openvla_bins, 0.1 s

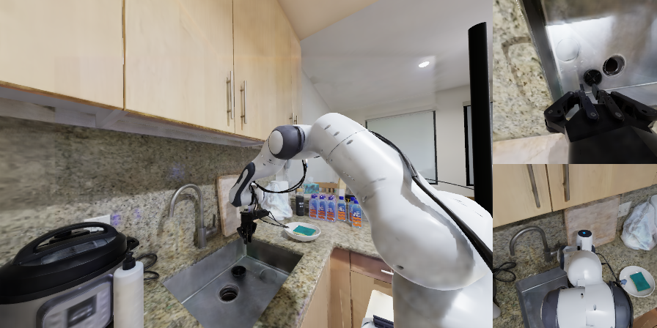R 7 430 860, 3 100 -2, -74 1 -67, 26. Camera 590, -2 -100 1

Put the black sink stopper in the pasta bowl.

125 141 127 128 128 129 72
